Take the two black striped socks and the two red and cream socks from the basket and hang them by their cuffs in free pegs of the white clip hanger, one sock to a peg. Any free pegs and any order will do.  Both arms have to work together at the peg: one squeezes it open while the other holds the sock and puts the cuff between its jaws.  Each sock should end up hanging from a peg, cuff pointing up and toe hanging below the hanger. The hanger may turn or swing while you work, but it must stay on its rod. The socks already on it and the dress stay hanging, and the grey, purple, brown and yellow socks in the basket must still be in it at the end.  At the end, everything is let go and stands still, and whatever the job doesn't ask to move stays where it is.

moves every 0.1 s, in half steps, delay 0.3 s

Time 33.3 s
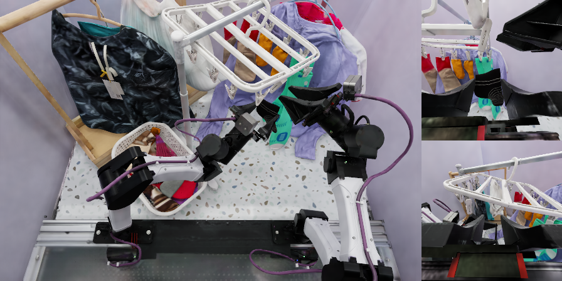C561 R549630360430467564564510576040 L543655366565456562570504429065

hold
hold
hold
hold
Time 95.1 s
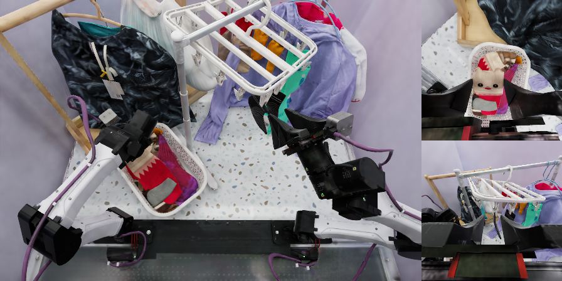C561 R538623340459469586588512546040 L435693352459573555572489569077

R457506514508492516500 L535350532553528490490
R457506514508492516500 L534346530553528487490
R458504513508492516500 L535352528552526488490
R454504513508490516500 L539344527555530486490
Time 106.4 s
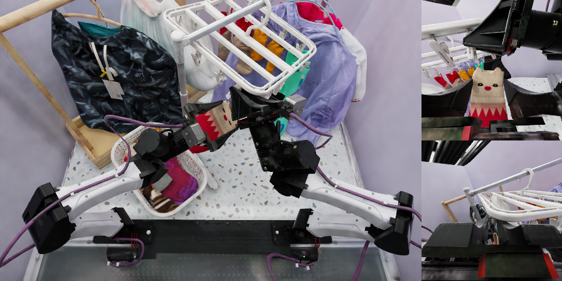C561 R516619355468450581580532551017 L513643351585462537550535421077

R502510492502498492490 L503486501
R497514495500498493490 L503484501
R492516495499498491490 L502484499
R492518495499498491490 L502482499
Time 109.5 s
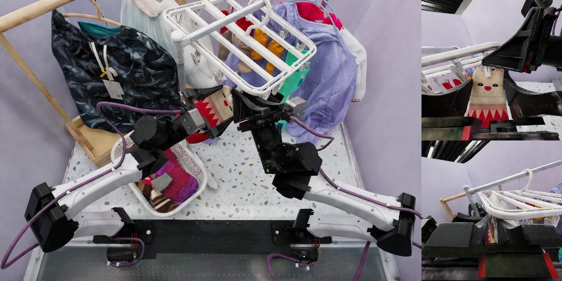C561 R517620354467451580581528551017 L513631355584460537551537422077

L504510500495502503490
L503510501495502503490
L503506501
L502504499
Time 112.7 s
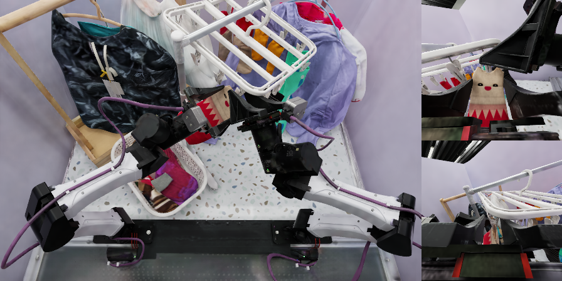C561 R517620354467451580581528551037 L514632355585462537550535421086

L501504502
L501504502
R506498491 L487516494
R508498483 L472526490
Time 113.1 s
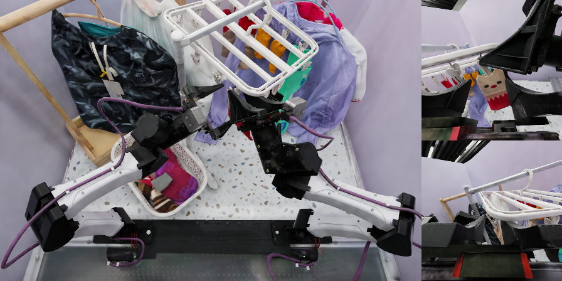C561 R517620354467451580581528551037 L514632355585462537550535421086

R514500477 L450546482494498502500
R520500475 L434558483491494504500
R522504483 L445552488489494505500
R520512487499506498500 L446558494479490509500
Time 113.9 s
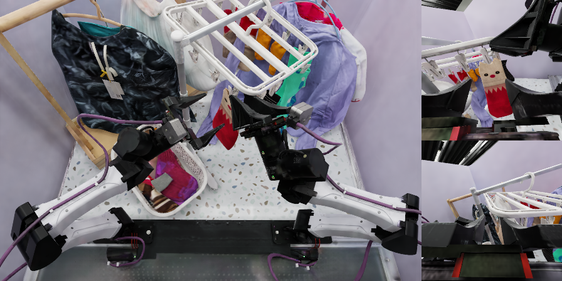C561 R517618347464449578579528555037 L500638349583463541553533422086

R523512495494510494500 L454602520456480521500
R520516494493510490500 L448604519454478520500
R517522496491512487500 L445610519452478522500
R512524497491510487500 L454604520456480521500
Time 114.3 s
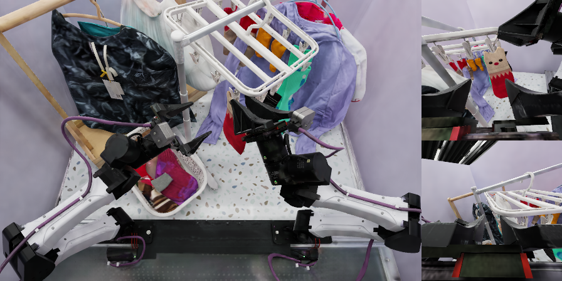C561 R519617345464450579579528554037 L491644348582473551557526422086

R514522496491510487500 L444606517454478520500
R517520496491512487500 L442610514452478522500
R515518497494510487500 L449600514457480518500
R517518496493510485500 L443600511457480518500
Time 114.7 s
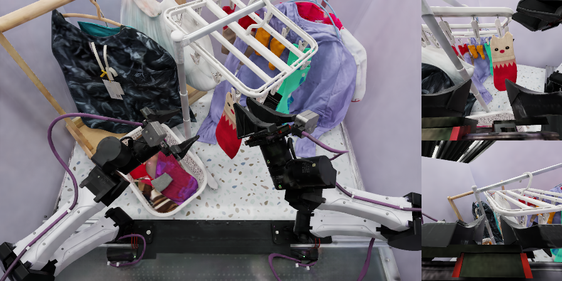C561 R520618343463452580580526553037 L484650348579483559561519423086

R518516495493512485500 L440602510455480519500
R517516496492510488500 L449590509459482517500
R516514495492510488500 L449594509457484518500
R518514495491512487500 L448592505456486517500
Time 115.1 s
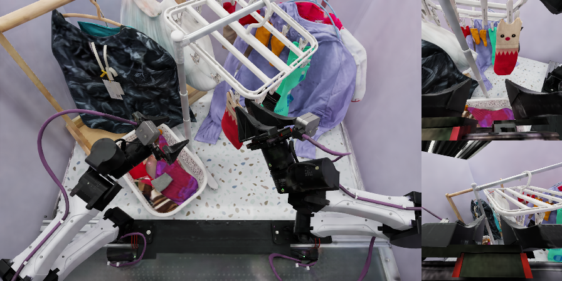C561 R520619341462455581582524552037 L475658349573497569568512428086

R518512495492510488500 L453572504463488512500
R509506506495516489500 L448568505463488512500
R501500516498522489500 L450566504463490512500
R499496517499522491500 L459554503468492509500
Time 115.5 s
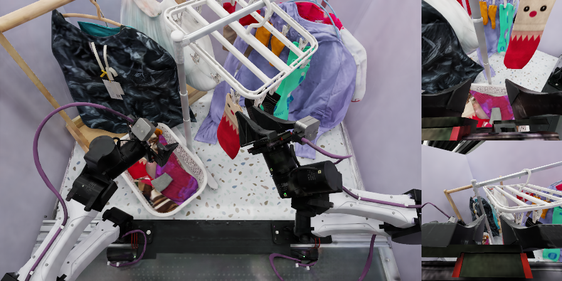C561 R520621339460458582583521551037 L466670352564515576576506435086

R492492517502524492500 L456564505464492511500
R493488519503524493500 L454568503461492513500
R504482517502522499500 L459554503470494512500
R504478517502522499500 L453558504468492513500
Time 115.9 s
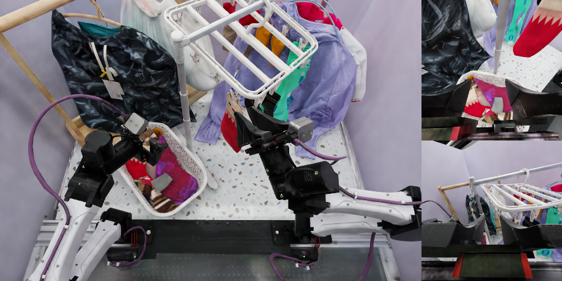C561 R518622340463460584588515545037 L458677354557528577580500440086

R504480517502524499500 L452562503465492513500
R509476513503522501500 L456550502472494511500
R503478515503522501500 L453556504467492512500
R500482514503524498500 L449562502465492513500
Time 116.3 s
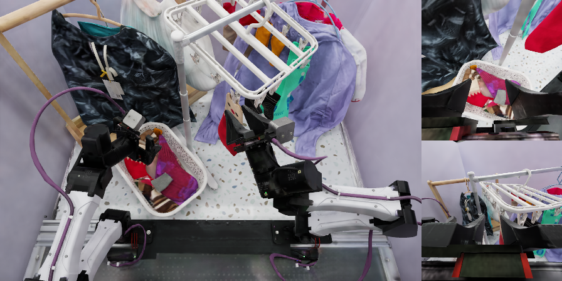C561 R514622343469460586592509537037 L449686356548544576586496449086

R503482512502520499500 L458550501470494510500
R500484514501522497500 L453552504469490511500
R500484514501524497500 L450556504467490512500
R503482512500520500500 L457548504473490510500
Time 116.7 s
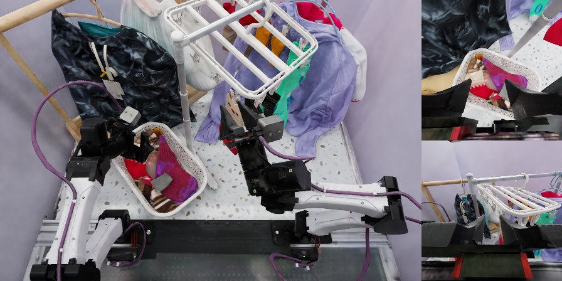C561 R511621344474459587595506531037 L442694358540557571589493455086

R499488513501522497500 L455560508470488512500
R501490513500522496500 L460562509471488514500
R503486512501520497500 L463562512471488514500
R503490512501518497500 L465558513475486514500
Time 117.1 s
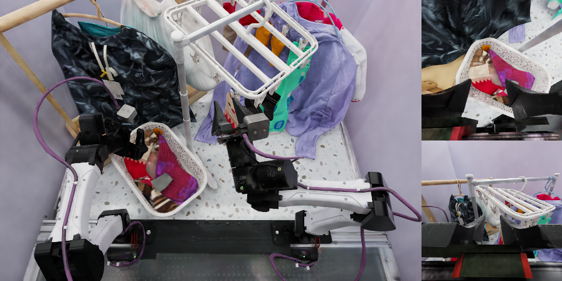C561 R508620346480458589597502523037 L436702360534568564592491461086

R507492510501516497500 L471544514482488512500
R508490509500514500500 L476534515486490511500
R508490509499514498500 L484530515488492508500
R509494511497512499500 L486524516490492507500
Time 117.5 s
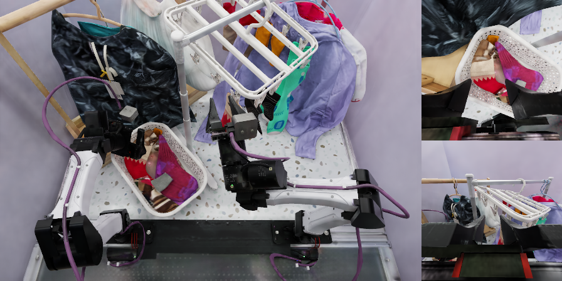C561 R506619347485457589599500517037 L432710361527578556594491467086

R508494509497510499500 L491518515493492504500
R508496509497510499500 L493516514493492504500
R507496510497510499500 L494516513493494504500
R505498511496510498500 L496518512493496504500
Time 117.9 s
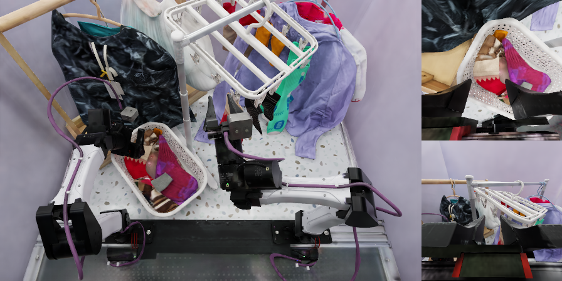C561 R505618347487456589599499514037 L430714363523581553595492471086

R507498510496508498500 L496514512495496503500
R508498509497508499500 L498508508
R510498508497506499500 L499504506
R510498508496506500500 L500502504
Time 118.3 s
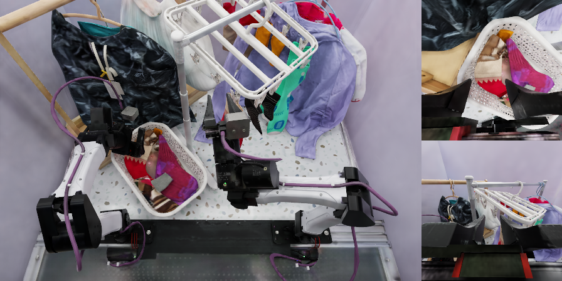C561 R504618348488456589599498513037 L429717364521583552596493473086

R510500508496506500500 L500502504
R507500507497506499500
R503502505
R502502503
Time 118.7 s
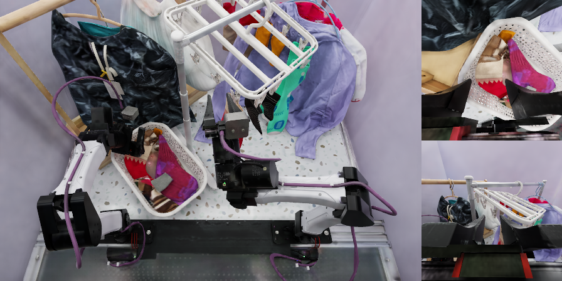C561 R505618348489456589599499512037 L429717364520583552596493474086

hold
hold
hold
hold
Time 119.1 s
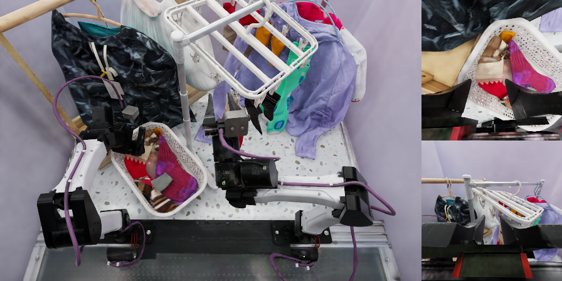C561 R505618348490457590600498510037 L429717365520583552596493474086

L500514500
L502526503
L502536506
L503546505
L501554497
L500554496
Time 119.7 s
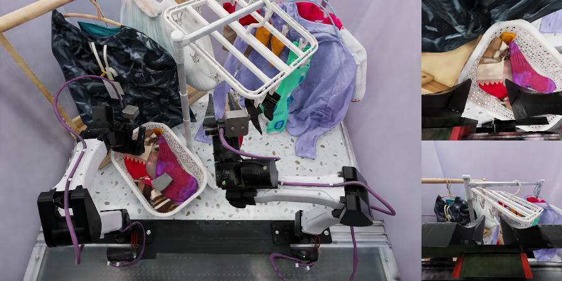C561 R505618348491457590600498510037 L429718367520583552596493474086

L498552494
L497550495
L509544485
L521538477
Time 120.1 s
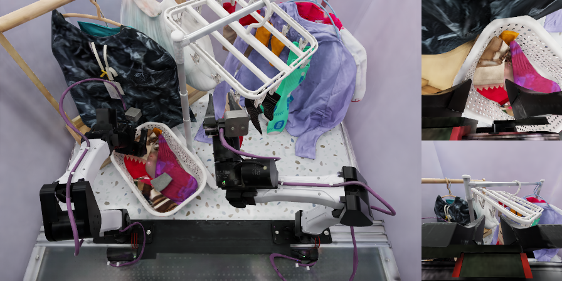C561 R505618348491457590600498510037 L430723368521582553596493473086

L532528472494500502500
L538520473
L525516476
L516514477
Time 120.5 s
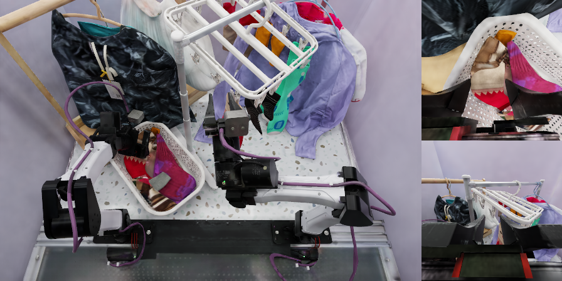C561 R505618348491457590600498510037 L433727367520583552596494472086

L505492478495498496500
L500470478495498496500
L508466490501512502500
L517466504509524506500
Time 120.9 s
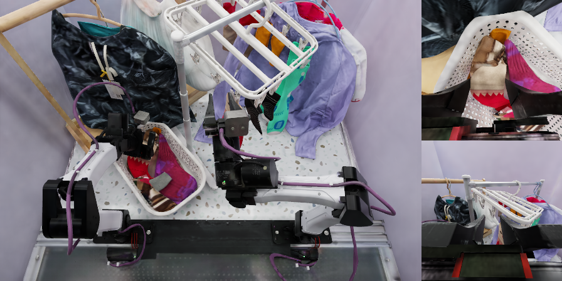C561 R505618348491457590600498510037 L435727367519583553596495473086

L524478511514532510500
L525486513514536510500
L521484517514534510500
L514484517513526506500
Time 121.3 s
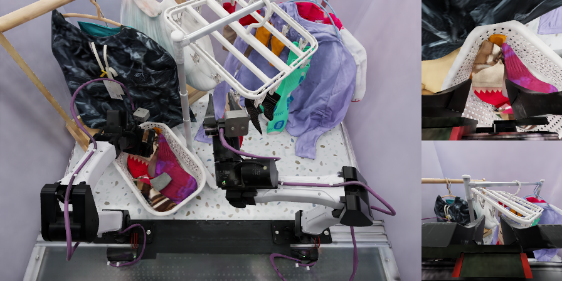C561 R505618348491457590600498510037 L437722368521582554594499466086

L515486519513524506500
L515490516512522504500
L518490517512524504500
L519490519512524504500
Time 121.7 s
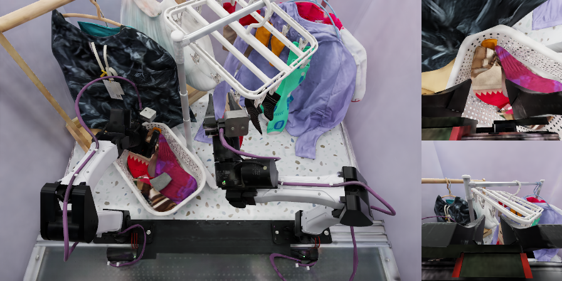C561 R505618348491457590600498510037 L439721370523580555590505456086

L520488520512524504500
L517490515510520501500
L512492511507516500500
L509494506506510498500
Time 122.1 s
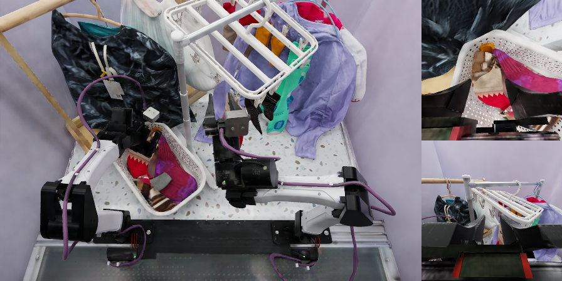C561 R505618348491457590600498510037 L440720372525579556586509449086

L508494505503508498500
L508496505503508498500
L508496505503508498500
L507496503503506498500
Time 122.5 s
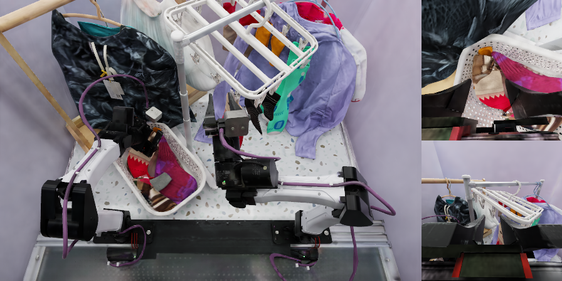C561 R505618348491457590600498510037 L441720373526578557584510447086

L504498502
hold
hold
hold
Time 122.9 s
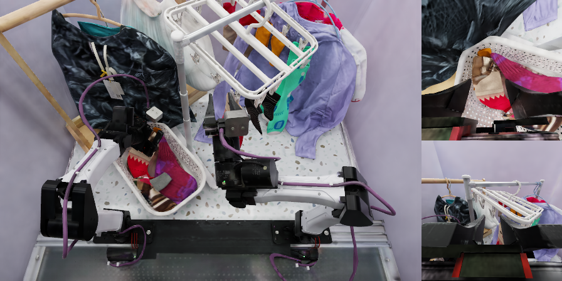C561 R505618348491457590600498510037 L442719373528577557583510445086

hold
hold
R497506521 L493512507498490501500
R496512541 L489522516498482501500
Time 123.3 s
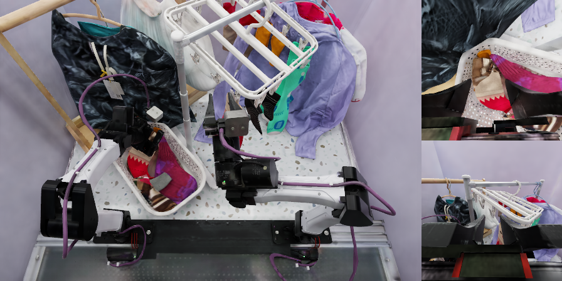C561 R505618349491457590600498509037 L442719373529577557582510444086

R493516559500502500500 L489534516498484501500
R485522562 L488542510498484501500
R480518539 L489534502498488501500
R477520539500496496500 L490534495497490502500
R476520537 L490532495497492502500
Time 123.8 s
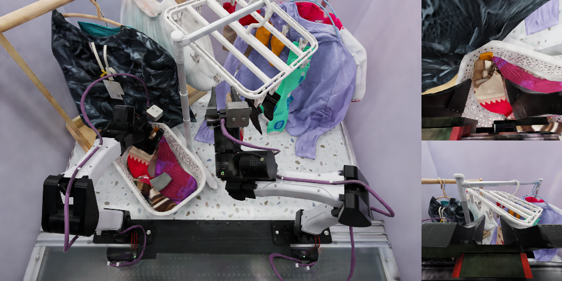C561 R507619356494457590600500506037 L442721376527576559584510447086

R476522540 L488534493497492502500
R477518531498498497500 L489534490495492503500
R477514524 L489530490495492503500
R478510521 L492528491495492503500
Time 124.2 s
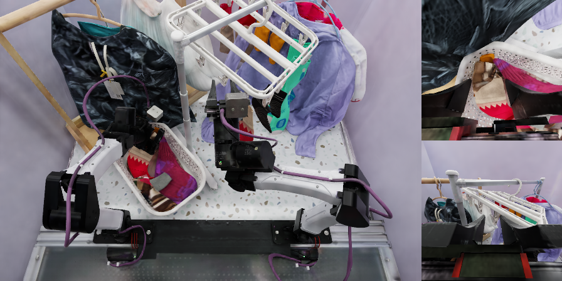C561 R507620362495457590600499505037 L442724377527575560585510448086

R481508522 L489530490495492503500
R485510524 L488532489493492504500
R484510523 L488534489493492504500
R485510521 L489536486493494504500
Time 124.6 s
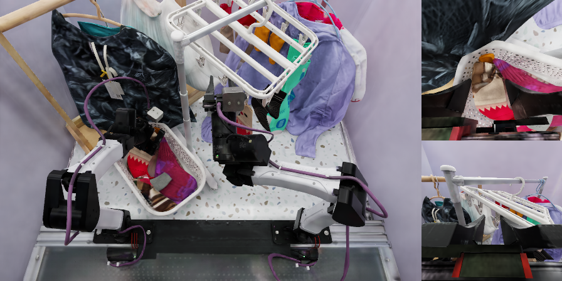C561 R506621366495457590600499505037 L442724377527575561585510448086

R487508520 L489536486492494505500
R488508515 L487536484491492504500
R489508509 L486536483489494505500
R489508505 L486534483489492505500
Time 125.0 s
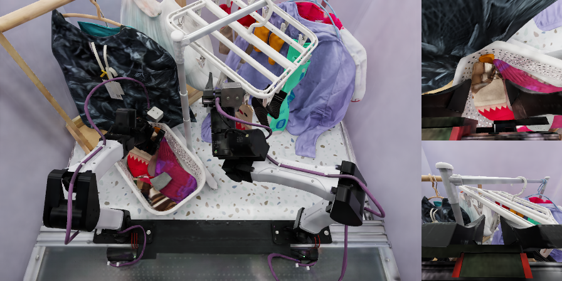C561 R505621368494457590600499506037 L442725378528574562585511449086

R489508505 L488536482489494505500
R489508505 L490534480489494505500
R489508505 L488534482489494505500
R491508504 L489532479489494505500
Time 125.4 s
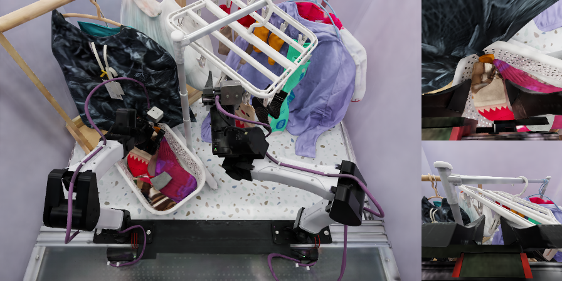C561 R505621369494457590600499506037 L442725378528574562585511449086

R494506502 L489532479489494505500
L489530479489494505500
L489530479489496505500
L488530477487496506500
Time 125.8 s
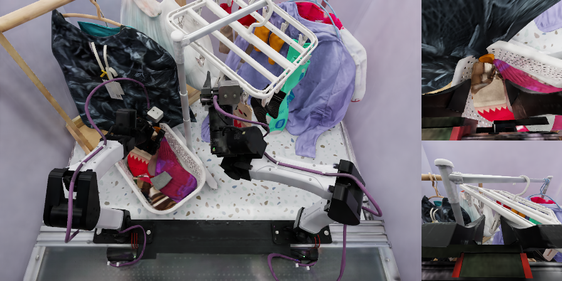C561 R504622369493458590600498506037 L442725378528573562586511449086

L488530477487496506500
L489530479487496506500
L489530479487496506500
L489530479487496506500
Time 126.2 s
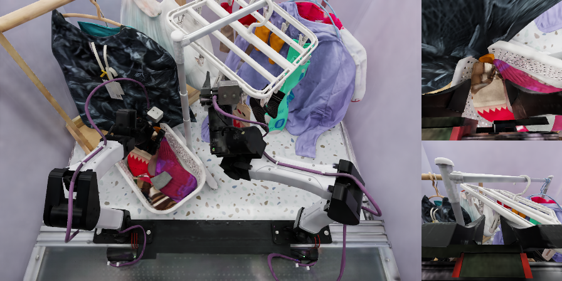C561 R504622369493458590600498507037 L442725378528573562586511449086

L488530477487496506500
L488530477487496506500
R501502490 L491510487487496506495
R502504482 L493494493487496506495
R502504482 L494490494487496506500
R505506475 L493488493490496507500
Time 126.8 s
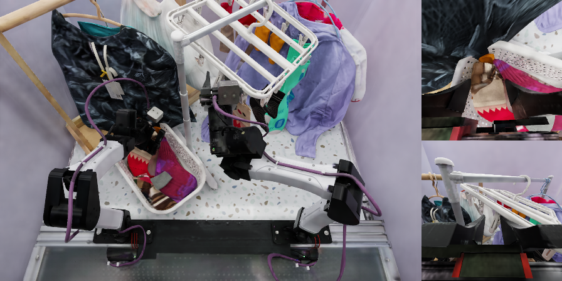C561 R504622369493458590600498507037 L442725378528573562586511450085

R507510467 L492488488494496506500
R509512463 L494486487496496505500
R514516462 L496486486496498505500
R519514466 L495484484496498505500
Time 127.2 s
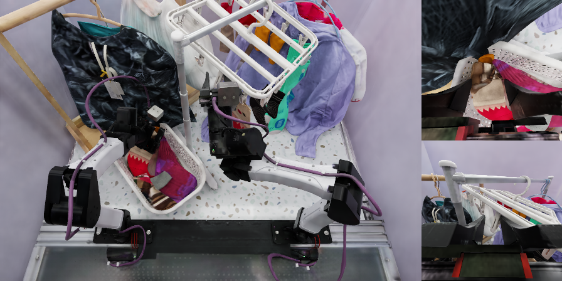C561 R503621367492457590600499508037 L442725378527575560586509450082

R523512476497506499500 L495484484
R525510479497506502500 L496484486
R526510478497506502500 L497484488
R524510475497506502500 L498486489
